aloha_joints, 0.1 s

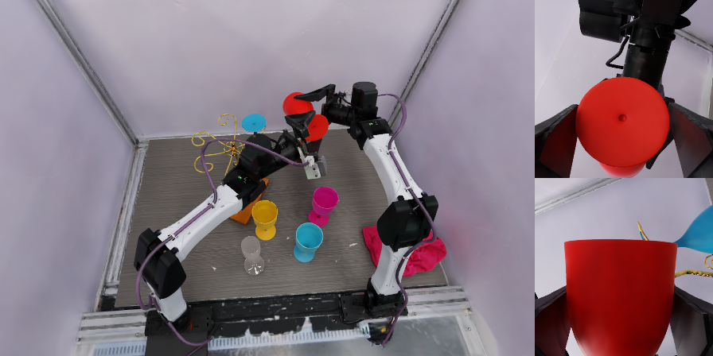R joints 6 112 112 -20 -48 93, 501 -102 386, 56 80 -21, -37 2 -93, 78. L joints -45 103 96 16 20 63, 386 -126 434, 41 -90 14, -33 -29 -90, 80. Camera -96 26 979, 53 -3 -85, -7 -100 -1
[-0.792, 1.803, 1.671, 0.284, 0.347, 1.091, 0.90, 0.101, 1.956, 1.962, -0.342, -0.831, 1.631, 0.88]

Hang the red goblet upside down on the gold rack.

[-0.792, 1.803, 1.671, 0.285, 0.346, 1.092, 0.62, 0.101, 1.957, 1.962, -0.342, -0.831, 1.629, 0.68]
